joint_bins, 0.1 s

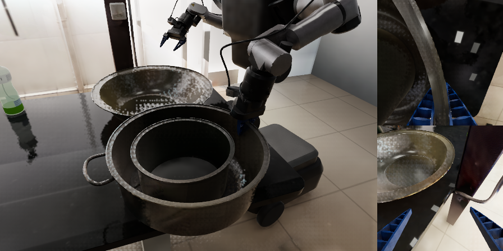R joints 34 -28 -54 -124 84 -73 37, 244 -415 196, 75 31 -59, 39 -92 2, 101. L joints -67 93 -81 -90 -68 -58 -8, 352 416 131, 6 -17 -98, -100 -4 -6, 16. Camera 857 947 613, -41 -73 -54, -88 48 1

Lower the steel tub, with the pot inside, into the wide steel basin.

128 128 128 128 128 128 128 255 129 131 128 123 128 130 127 0
